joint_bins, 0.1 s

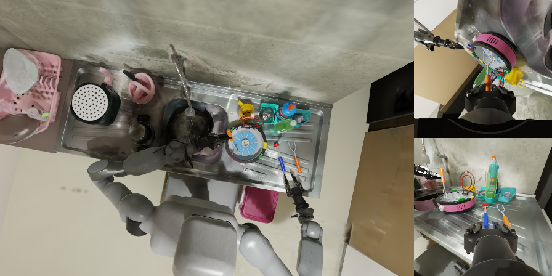R joints 37 -42 -112 102 52 22 -35, 271 -443 51, 80 40 -45, 44 -90 -2, 36. L joints 36 -40 31 -118 101 -10 2, 400 -81 167, 42 -87 -26, 65 48 -59, 18. Camera 263 3 1490, 8 2 -100, 20 -98 0

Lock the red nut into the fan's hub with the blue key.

131 127 125 126 127 130 128 102 128 128 128 128 128 128 128 12
